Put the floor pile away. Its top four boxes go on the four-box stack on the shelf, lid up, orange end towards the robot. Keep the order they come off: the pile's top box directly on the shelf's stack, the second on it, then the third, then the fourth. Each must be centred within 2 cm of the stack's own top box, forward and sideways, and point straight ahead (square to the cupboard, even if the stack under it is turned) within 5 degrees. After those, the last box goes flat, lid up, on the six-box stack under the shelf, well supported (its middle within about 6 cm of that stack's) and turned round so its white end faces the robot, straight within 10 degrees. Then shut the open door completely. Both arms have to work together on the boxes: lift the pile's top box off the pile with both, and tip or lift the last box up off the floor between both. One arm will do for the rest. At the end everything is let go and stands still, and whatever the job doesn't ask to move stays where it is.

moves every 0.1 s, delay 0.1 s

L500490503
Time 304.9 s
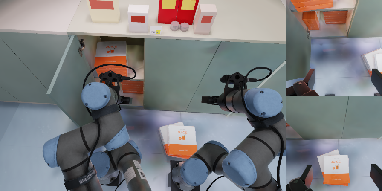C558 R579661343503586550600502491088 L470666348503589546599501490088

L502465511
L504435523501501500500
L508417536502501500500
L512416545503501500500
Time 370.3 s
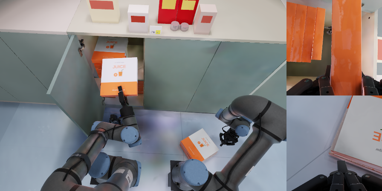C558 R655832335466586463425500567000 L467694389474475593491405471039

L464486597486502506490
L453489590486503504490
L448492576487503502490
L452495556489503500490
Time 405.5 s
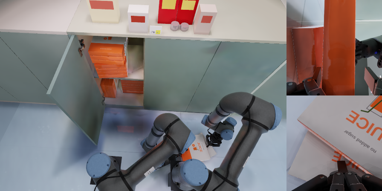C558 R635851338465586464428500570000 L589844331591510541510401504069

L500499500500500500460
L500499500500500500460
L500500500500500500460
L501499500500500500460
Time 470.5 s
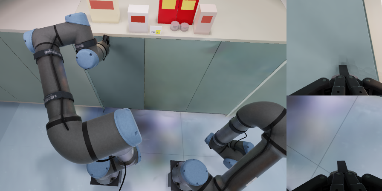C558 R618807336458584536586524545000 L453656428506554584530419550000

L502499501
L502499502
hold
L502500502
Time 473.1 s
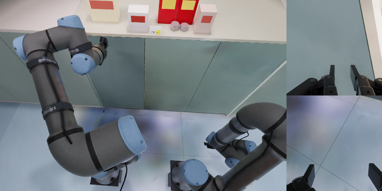C558 R618801336458583536586524545085 L452652418506554584530419550033

R500491500 L500489488500500500540
R500491500 L500488487500500500536
R500491500 L499489487500500501523
R500494501 L499493492500500501510
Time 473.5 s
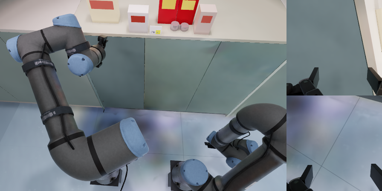C558 R618798336458583536586524544087 L452648413506554584530419550083

R499497500 L500497497
hold
hold
hold
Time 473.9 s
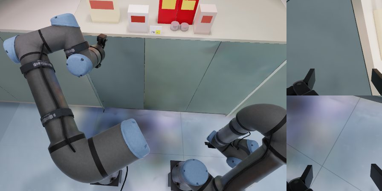C558 R618797336458583536586525544087 L452647412506554584530419550088

hold
L501503505500500500460
L502507510500500500460
L503509513501500500460
L503510513501500499460
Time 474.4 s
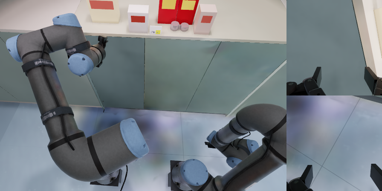C558 R618797336458584536586524545087 L452648414506554584530419550062

L502508509500500499460
L501508509499500500460
L501507509500500500471
L502508511500500500486
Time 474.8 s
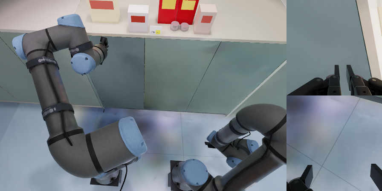C558 R618797336458584536586524545087 L453651417506554584530419550009

L502508510
L502508509
L502505507
L501504507
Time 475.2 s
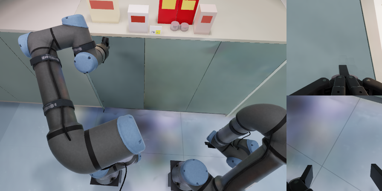C558 R618797336458584536586524545087 L454653421506554584530419550000

L501504507
L500504507
L500503506
L500503505
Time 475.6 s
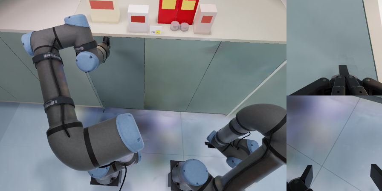C558 R618797336458584536586524545087 L454655423506554584530419550000

L500502505
L500502504
L500502504
L500502504
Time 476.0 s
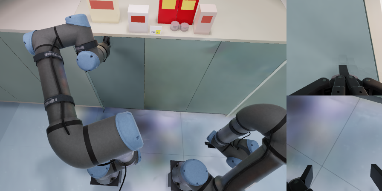C558 R618797336458584536586524545087 L454656425506554584530419550000

L500501504
L500500503
L500500503
L500500503
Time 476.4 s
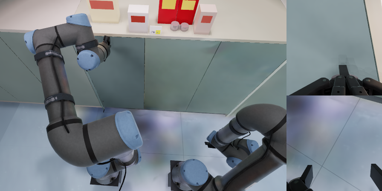C558 R618797336458584536586524545087 L455656426506554584530419550000

L500501503
L500500503
L500500503
L500500503
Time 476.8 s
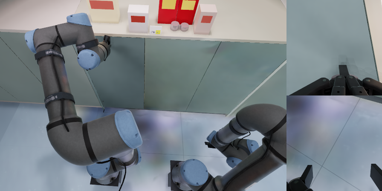C558 R618797336458584536586524545087 L455656427506554584530419550000

L500501502
L500501502
L500500502
L500500502
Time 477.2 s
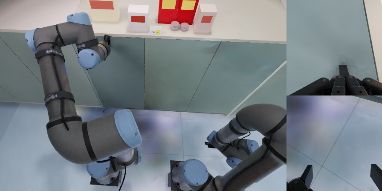C558 R618797336458584536586524545087 L455656428506554584530419550000

L500500502
hold
L500500502
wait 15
L500498496
L500496490
L499495485
L499496484
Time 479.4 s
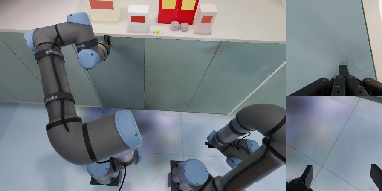C558 R618797336458584536586524545087 L455655426506554584530419550000

L499497487
L500494488500500500540
L500492488500500500540
L499490486500500500540
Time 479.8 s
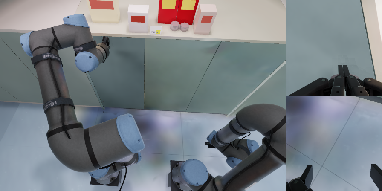C558 R618797336458584536586524545087 L454653421506554584530419550008

L499490487501500500540
L499490487501500500540
L500490487500500500540
L500490486500500500536
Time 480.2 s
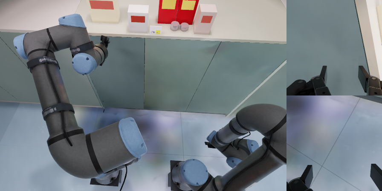C558 R618797336458584536586524545087 L454650417506553584529418549058

L500490487500500500523
L499494492500500500510
L499498497
hold
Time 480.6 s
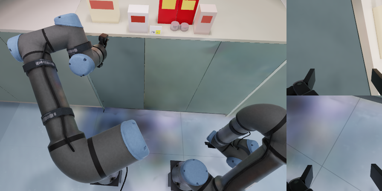C558 R618797336458584536586524545087 L454647413506553584529418550088

hold
hold
hold
hold
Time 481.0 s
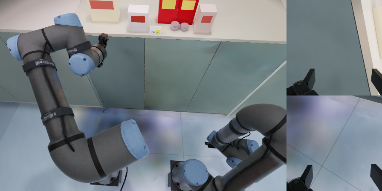C558 R618797336458584536586524545087 L454647413506554584529418550088

hold
hold
hold
hold
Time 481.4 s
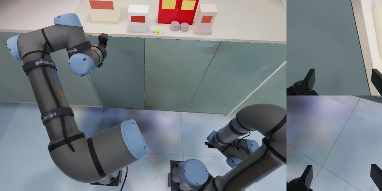C558 R618797336458584536586524545087 L453647413506554584529418550088

hold
hold
hold
hold
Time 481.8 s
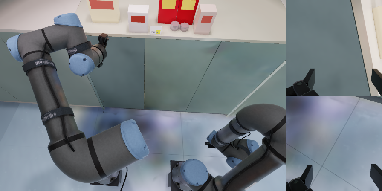C558 R618797336458584536586524545087 L453647413506554584529418550088

done
